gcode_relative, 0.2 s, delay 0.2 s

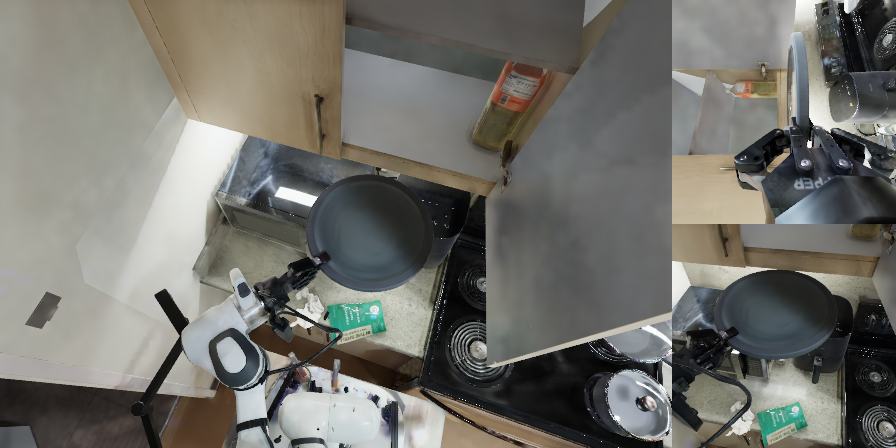R 314 98 604, 77 -64 -1, -1 0 -100, 15. Camera 17 -13 1474, 41 11 -91, 27 -96 0

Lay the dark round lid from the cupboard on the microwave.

G91 G1 X0.3 Y2.1 Z-5.1 A0.0 B0.0 C0.0 S0.2
